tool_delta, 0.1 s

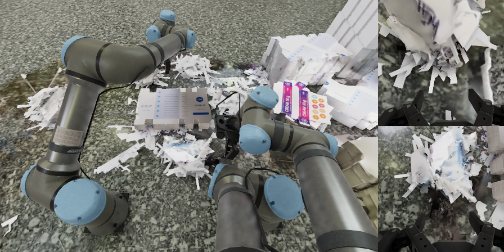R 137 659 346, -27 96 -1, -3 0 100, 88. L -139 705 916, -14 99 -3, -17 1 99, 88. Camera 744, 0 82 57, 100 0 0

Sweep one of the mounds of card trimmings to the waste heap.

R500500500500500500500 L503501511499495500500
